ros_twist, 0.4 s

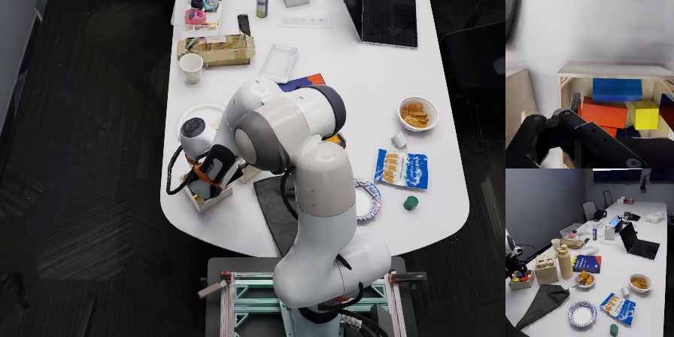R 366 297 89, -6 -7 -100, -56 83 -3, 77. Camera -234 173 1378, 46 -1 -89, 0 -100 1

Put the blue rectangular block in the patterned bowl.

twist: {linear: {x: -0.001, y: -0.002, z: 0.000}, angular: {x: -0.01, y: 0.00, z: 0.00}}
gripper: {position: 0.077}
